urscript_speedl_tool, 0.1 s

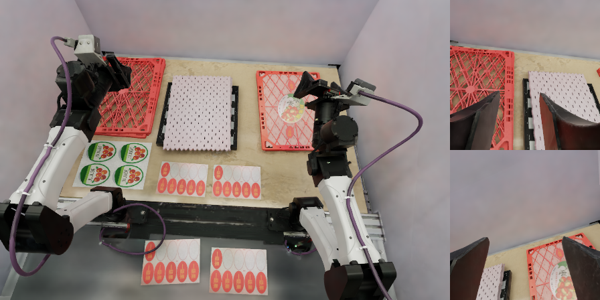R 273 500 475, 16 -27 95, 94 34 -6, 89. L -304 554 557, 12 13 98, 98 -17 -10, 49. Camera 867, 2 89 46, 100 -2 0

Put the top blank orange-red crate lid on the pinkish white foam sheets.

speedl(in_tool([0.000, 0.000, 0.000, 0.00, 0.00, 0.00]), a=5) # right
rq_move(0) # right
speedl(in_tool([-0.097, -0.120, 0.005, 0.42, -0.85, -0.99]), a=5) # left
rq_move(117) # left
